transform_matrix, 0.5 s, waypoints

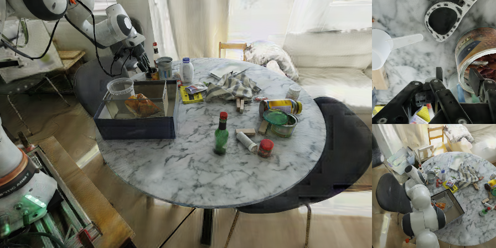R 693 254 71, 20 -25 -95, 75 66 -2, 38. Camera 123 -586 578, 52 53 -67, 68 -73 -5
matrix: -0.634 0.748 0.195 0.693 0.704 0.663 -0.255 0.254 -0.320 -0.024 -0.947 0.071; gripper: 0.038

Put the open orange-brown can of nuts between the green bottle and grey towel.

matrix: -0.636 0.742 0.213 0.700 0.703 0.671 -0.238 0.257 -0.319 -0.002 -0.948 0.050; gripper: 0.021
